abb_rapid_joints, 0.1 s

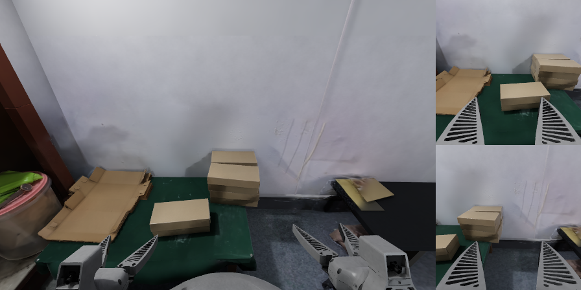R joints -127 3 8 -163 5 -16 7, 340 -253 272, 94 2 -34, 2 -100 0, 118. L joints 128 -4 -8 -163 -4 18 -7, 325 261 246, 92 0 -40, 0 -100 0, 119. Base. Camera 33 26 714, 87 0 -49, 0 -100 0
T_ROB_R: MoveAbsJ [-127.0,3.1,8.3,-163.2,4.9,-16.1,6.9], vmax, fine, tool0;
T_ROB_R: g_MoveTo 118.3;
T_ROB_L: MoveAbsJ [128.2,-4.4,-8.1,-162.6,-4.2,17.9,-6.9], vmax, fine, tool0;
T_ROB_L: g_MoveTo 118.9;
Set_base [0.0,0.0,0.0];

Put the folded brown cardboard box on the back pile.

T_ROB_R: MoveAbsJ [-125.7,1.4,7.4,-163.1,2.5,-17.6,6.5], vmax, fine, tool0;
T_ROB_R: g_MoveTo 118.0;
T_ROB_L: MoveAbsJ [126.9,-3.3,-9.1,-162.1,-3.3,18.4,-7.1], vmax, fine, tool0;
T_ROB_L: g_MoveTo 118.3;
Set_base [-0.1,0.0,0.0];
